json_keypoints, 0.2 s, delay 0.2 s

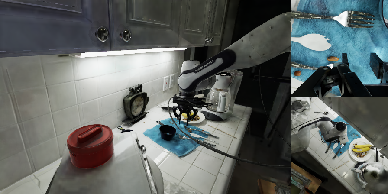R 544 -283 67, 0 1 -100, 99 15 0, 35. Camera 395 525 506, 41 -85 -34, -90 -44 2
{"arm": {"points": [544.1, -284.8, 187.0, 516.9, -287.6, 67.0, 571.2, -279.2, 67.1]}}

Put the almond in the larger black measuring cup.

{"arm": {"points": [514.5, -299.6, 174.4, 487.9, -304.3, 54.3, 542.2, -295.3, 54.5]}}
